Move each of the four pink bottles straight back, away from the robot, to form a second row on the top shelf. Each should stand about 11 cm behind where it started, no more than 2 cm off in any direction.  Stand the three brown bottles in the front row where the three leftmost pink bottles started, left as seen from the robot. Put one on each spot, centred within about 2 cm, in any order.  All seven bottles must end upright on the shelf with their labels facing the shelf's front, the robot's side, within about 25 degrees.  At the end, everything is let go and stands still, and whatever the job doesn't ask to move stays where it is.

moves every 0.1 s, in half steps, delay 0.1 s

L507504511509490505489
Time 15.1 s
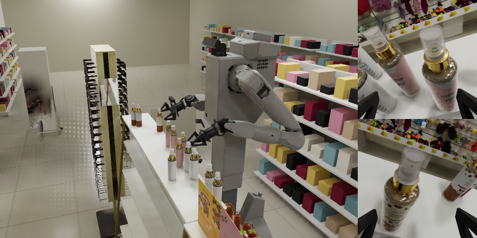C520 R470676760412536467456470585089e610685827 L511675644412536470479528594089e662685682

R497496501 L512506519516478510489
R497496501 L525520545527468514484
R497498501 L536528561532460517490
L530532555530472510495e519454623
L521536543532482507500e516466571
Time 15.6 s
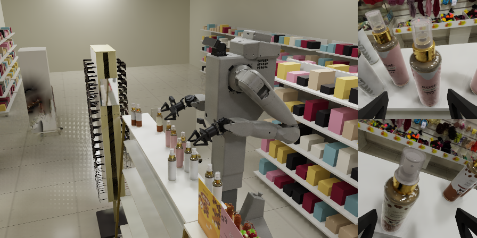C520 R470676760412536467456470585089e610685827 L514678652415533459460510591067e662682702

L510522520516494501500
L503506497
L501498496
hold
hold
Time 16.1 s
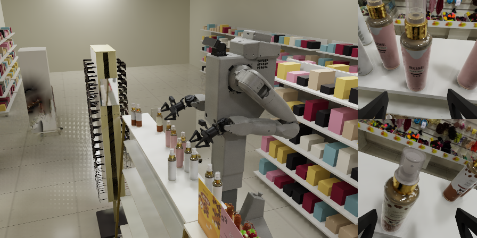C520 R470676760412536467456470585089e610685827 L516682657417536458455499589067e663679710

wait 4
L481500489
L461500478501498498500
L437498468
L424494463502496501500e406576455
L435494467e424560450
L450494474e442544454
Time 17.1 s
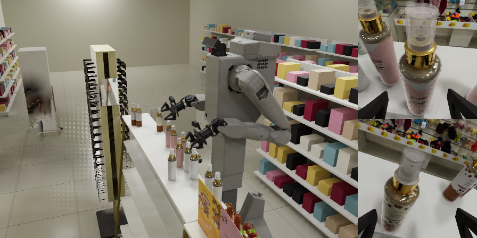C520 R470676760412536467456470585089e610685827 L505682651418537457453500588067e651689706

L473496486499500502463
L492500497500500500463
L499506502501500498478
L502506501501500498490e504500489
L502506501501500498490e506500489
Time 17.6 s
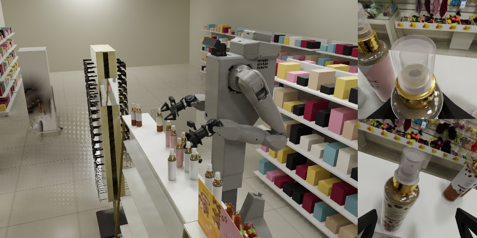C520 R470676760412536467456470585089e610685827 L500680648418536456453500588041e644694701

L502506501501502498490
L500506500
L499504502
L501504503
L499504502
hold
L494488500
L486472497
